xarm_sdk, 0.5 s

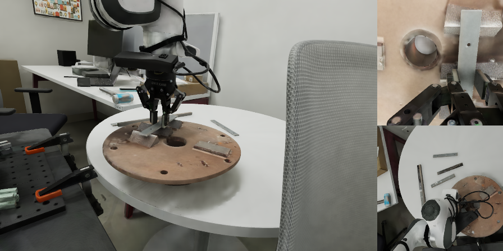R 406 -35 112, 1 1 -100, -56 83 0, 22. Camera 150 -499 298, 57 75 -34, 81 -58 9
arm.set_servo_cartesian([405.6, -34.6, 111.8, 179.9, 0.4, -146.1])
arm.set_gripper_position(225)

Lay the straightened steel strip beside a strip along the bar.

arm.set_servo_cartesian([414.4, -17.0, 162.7, 180.5, 0.0, -147.8])
arm.set_gripper_position(0)
